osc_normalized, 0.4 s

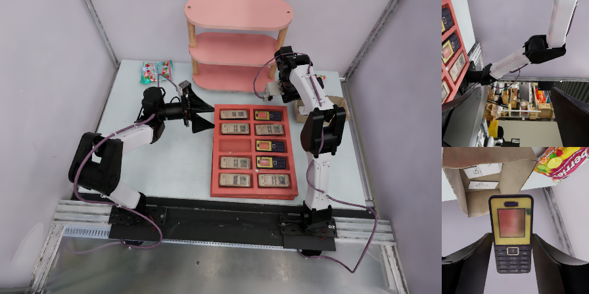R 500 -298 171, 34 -43 -84, 94 23 26, 49. L 286 62 253, 19 -98 -1, 4 -1 100, 86. Camera -199 10 946, 47 1 -88, 6 -100 2

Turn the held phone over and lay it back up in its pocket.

[-0.135, 0.079, 0.150, 0.247, -0.216, 0.246, 0.87, 0.000, 0.000, 0.000, 0.000, 0.000, 0.000, -0.98]
